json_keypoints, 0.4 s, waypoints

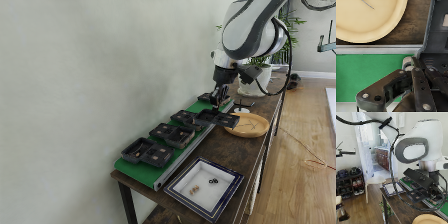R 610 -137 101, 20 1 -98, 2 100 2, 3. Camera 380 463 390, 55 -73 -42, -82 -57 -7
{"arm": {"points": [586.0, -138.1, 218.3, 609.4, -148.2, 100.5, 609.8, -125.0, 100.8]}}

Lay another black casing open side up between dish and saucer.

{"arm": {"points": [525.9, -96.6, 188.3, 549.2, -105.9, 70.5, 549.1, -85.9, 70.6]}}
